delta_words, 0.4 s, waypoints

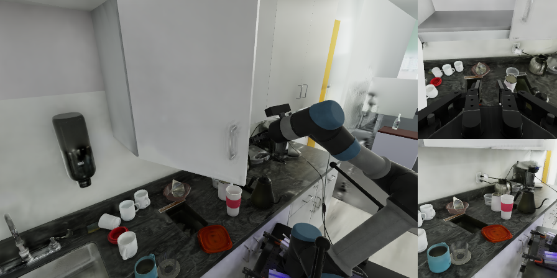R 167 285 703, -49 53 69, 82 0 58, 26. Camera 852, 0 37 93, 100 0 0

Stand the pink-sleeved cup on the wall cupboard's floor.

R left 4 down 49 away 23 tipaway 1 cw 3 open 10
